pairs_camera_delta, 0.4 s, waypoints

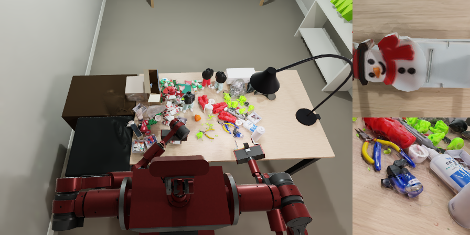R 423 147 1306, -2 -63 78, 94 -28 -20, 92. L -13 158 1375, 0 45 89, 100 2 -1, 79. Camera 1292, 1 -51 -86

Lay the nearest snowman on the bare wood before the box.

L: position x=+2 y=+21 z=+4 rotation rx=-0.1 ry=-0.4 rz=-0.2 grip=+13
